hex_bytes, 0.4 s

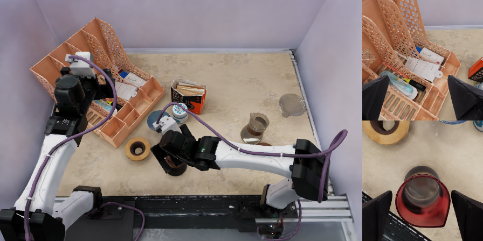R -24 841 335, -41 75 51, 77 -2 64, 90. L -269 671 524, 7 24 97, 100 -4 -6, 91. Camera 966, 0 88 48, 100 0 0

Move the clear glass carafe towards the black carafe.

8528126BF800800800000800800800800800800000
